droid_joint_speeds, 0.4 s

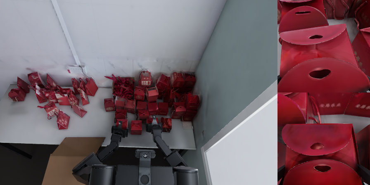R joints -17 10 37 -97 -9 -32 70, 459 -90 96, 61 5 -79, 10 -100 1, 87. L joints 12 -31 -45 105 29 36 -41, 432 172 86, 77 -12 -63, -17 -99 -1, 89. Camera -113 43 1385, 57 0 -82, 3 -100 2

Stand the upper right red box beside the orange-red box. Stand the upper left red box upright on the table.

[0.01, 0.00, 0.00, 0.02, -0.01, 0.01, -0.03, 0.00, -0.03, 0.03, 0.05, -0.03, -0.02, -0.04, 0.01, 0.00]
